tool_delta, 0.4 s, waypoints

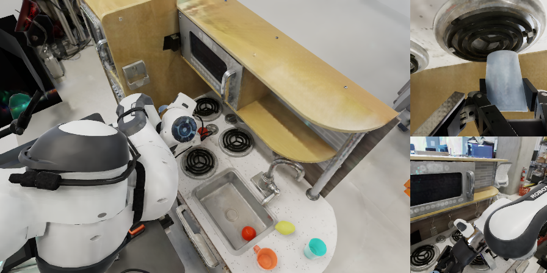R -147 773 662, -28 67 69, -94 -5 -33, 46. Camera 912, 0 81 59, 100 0 0

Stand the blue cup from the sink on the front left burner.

R507483510505497497460
